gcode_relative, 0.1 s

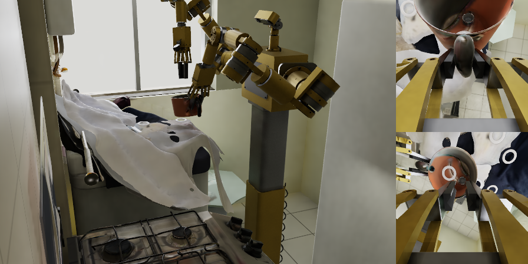R 354 -129 447, 3 18 -98, 44 -89 -15, 18. L 341 1 334, 8 -44 -90, -99 -17 0, 25. Camera 936 1678 854, -32 -88 -34, -94 34 0

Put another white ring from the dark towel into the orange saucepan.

T1 G91 G1 X0.3 Y-1.1 Z-0.9 A0.1 B-0.3 C0.8 S24.7
T2 G91 G1 X0.0 Y0.0 Z0.0 A0.0 B0.0 C0.0 S0.0
